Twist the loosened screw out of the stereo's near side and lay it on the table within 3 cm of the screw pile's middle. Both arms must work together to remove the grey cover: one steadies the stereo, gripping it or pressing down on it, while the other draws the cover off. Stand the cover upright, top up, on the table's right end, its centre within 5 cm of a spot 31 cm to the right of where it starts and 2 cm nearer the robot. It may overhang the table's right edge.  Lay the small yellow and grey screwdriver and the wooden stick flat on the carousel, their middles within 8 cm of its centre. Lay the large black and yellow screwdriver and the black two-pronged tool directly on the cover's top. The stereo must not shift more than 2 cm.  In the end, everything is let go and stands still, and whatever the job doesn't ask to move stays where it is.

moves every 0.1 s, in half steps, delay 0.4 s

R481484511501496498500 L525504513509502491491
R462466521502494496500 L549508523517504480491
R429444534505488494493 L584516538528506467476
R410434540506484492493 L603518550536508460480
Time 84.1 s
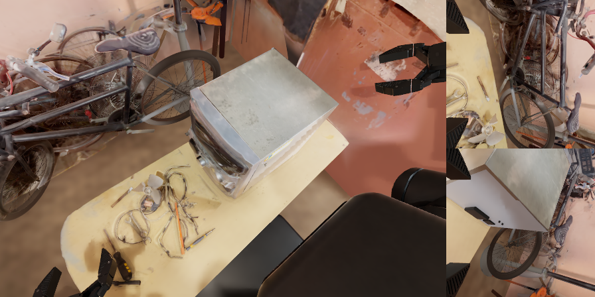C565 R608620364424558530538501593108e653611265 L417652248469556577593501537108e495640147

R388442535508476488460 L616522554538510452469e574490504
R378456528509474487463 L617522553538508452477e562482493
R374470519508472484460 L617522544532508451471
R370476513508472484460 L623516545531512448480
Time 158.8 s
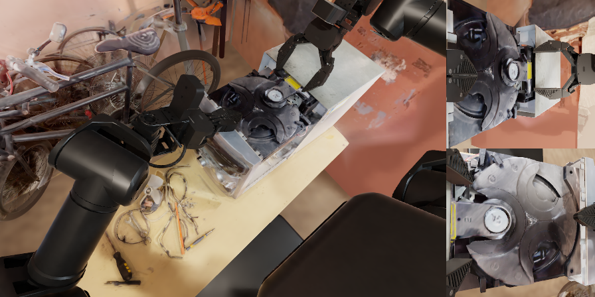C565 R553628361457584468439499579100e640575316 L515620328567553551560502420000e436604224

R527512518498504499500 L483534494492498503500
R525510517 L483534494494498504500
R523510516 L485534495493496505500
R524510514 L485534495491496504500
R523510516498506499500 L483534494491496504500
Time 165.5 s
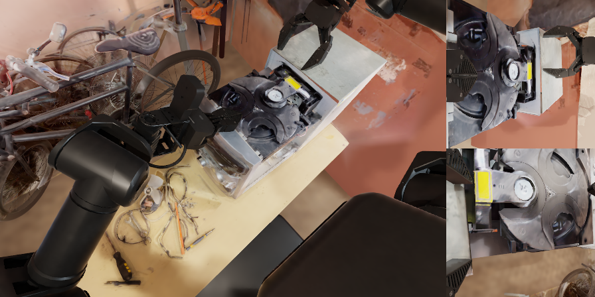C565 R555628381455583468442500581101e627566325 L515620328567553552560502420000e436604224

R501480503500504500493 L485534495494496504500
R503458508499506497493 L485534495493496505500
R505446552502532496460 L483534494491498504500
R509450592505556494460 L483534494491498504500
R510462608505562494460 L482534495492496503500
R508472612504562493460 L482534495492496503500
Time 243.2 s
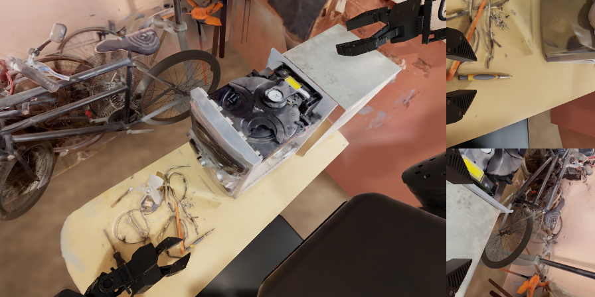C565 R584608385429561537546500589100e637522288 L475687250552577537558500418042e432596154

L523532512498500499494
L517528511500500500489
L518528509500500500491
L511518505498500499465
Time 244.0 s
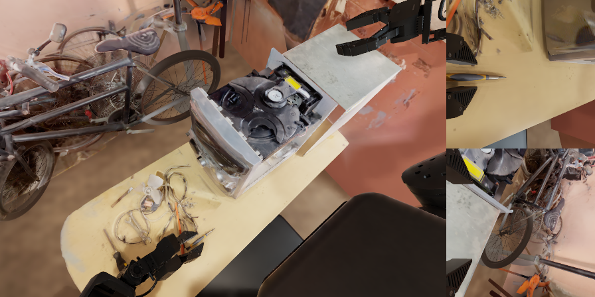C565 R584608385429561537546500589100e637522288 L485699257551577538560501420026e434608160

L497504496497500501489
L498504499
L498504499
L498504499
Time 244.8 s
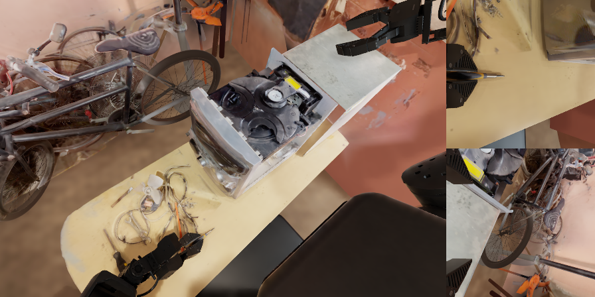C565 R584608385429561537546500589100e637522288 L485700257551577538560500420012e434608160

L498504499
L498504499
L498504499
L498474499
L498444499
L501398507
L502372510
L505362525504500502490
L506364537503498504490
L510366550504496502490
L509370561504496504490
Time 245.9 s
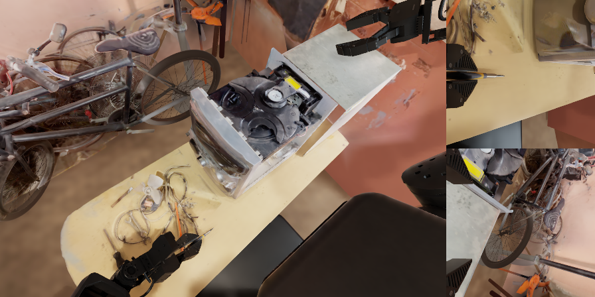C565 R584608385429561537546500589100e637522288 L485686256551577537561498420012e432602159

L511370566504496504490e484534575
L509368565504496504490e486538598
L513366567505494503490
L511368571505494503490
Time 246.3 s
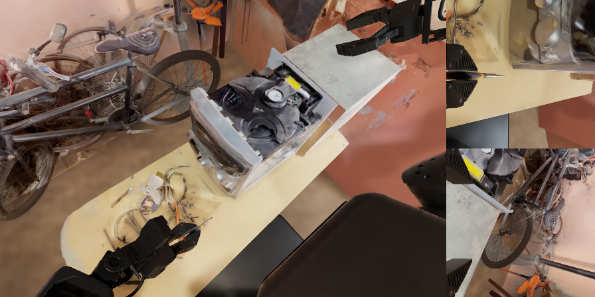C565 R584608385429561537546500589100e637522288 L486660263549578538563497423012e429596162

L517376581504494504490
L529384589504494504490
L543404596503496504490
L547424602501494503490
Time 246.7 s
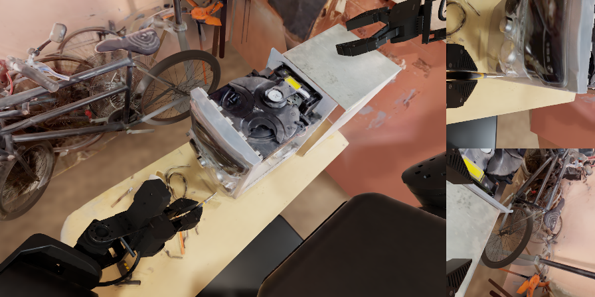C565 R584608385429561537546500589100e637522288 L489636274546580539567497426012e426601183

L564450604499496502490
L572468606499496502490e544424599
L581486602e551432589
L577494604498496504490
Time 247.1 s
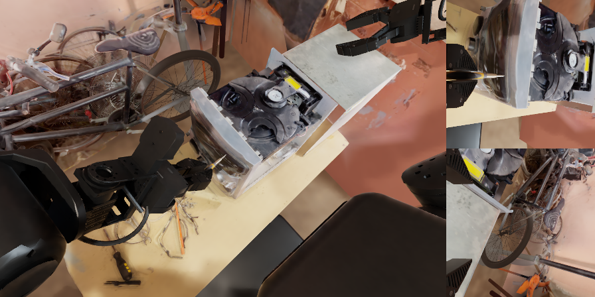C565 R584608385429561537546500589100e637522288 L497615292543580542570500428012e427589213

L581502602
L580506599500496500490
L555540564e544486541
L530570533e516506513
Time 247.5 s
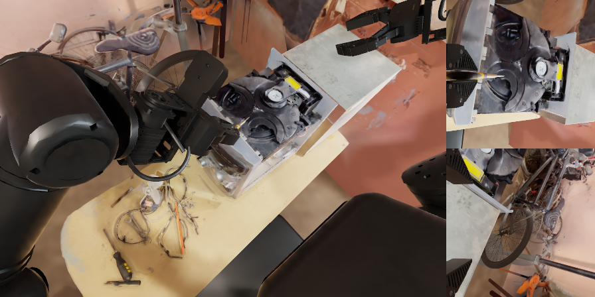C565 R584608385429561537546500589100e637522288 L512609314542580543572500430012e437576234

L504582513
L505572498
L505552494
L504536496e494504495
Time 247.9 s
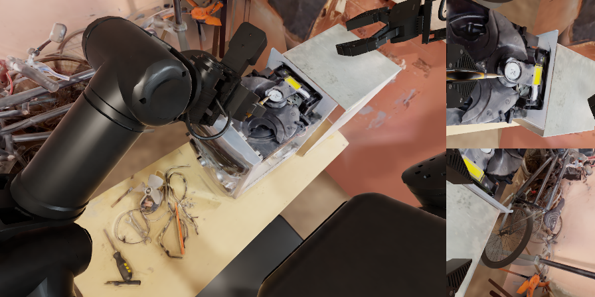C565 R584608385429561537546500589100e637522288 L526614331541580544573500432012e449573246

L504516497e496492498
L499504497
L499504497
L499504497
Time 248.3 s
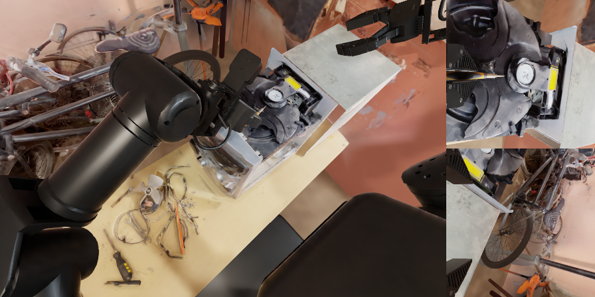C565 R584608385429561537546500589100e637522288 L526627332540581543573500432012e448578246

L499504497
L499504497
L499504497
L499502497
L499502497499500502515
L499502497499500502515
L499502497499500502512
L500502500499500502506
hold
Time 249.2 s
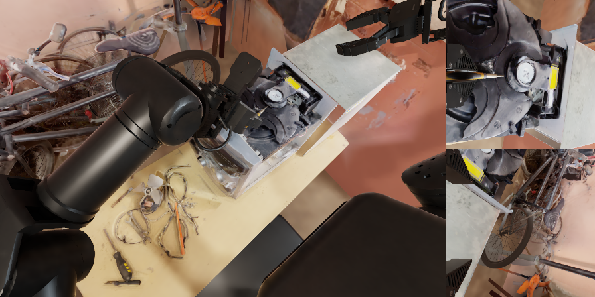C565 R584608385429561537546500589100e637522288 L527628332541580544573500432012e448577246

hold
hold
hold
hold
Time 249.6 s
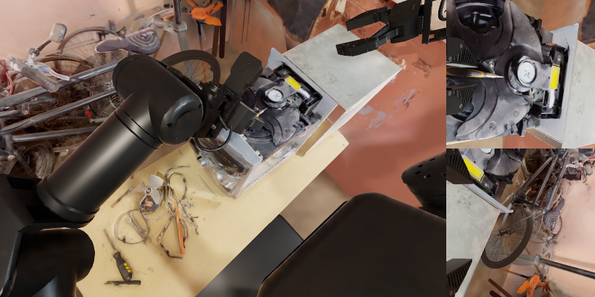C565 R584608385429561537546500589100e637522288 L526628332540581543573500432025e448577246

hold
L493474492
L486446484
L468406479
L455386475
L419418470505500498506
L392456465506500496506e432476418
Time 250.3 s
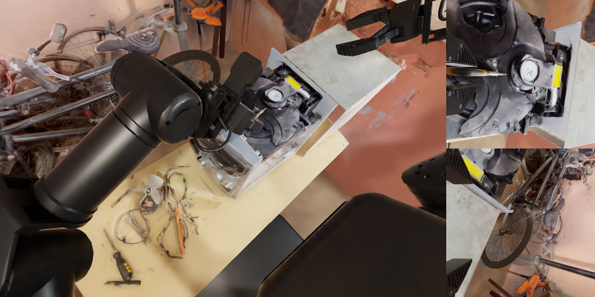C565 R584608385429561537546500589100e637522288 L525626330540582542573499432026e447575245

L377486460504498497509e431492407
L381494460504498500506
L384506459503500499508
L384514459501500498505
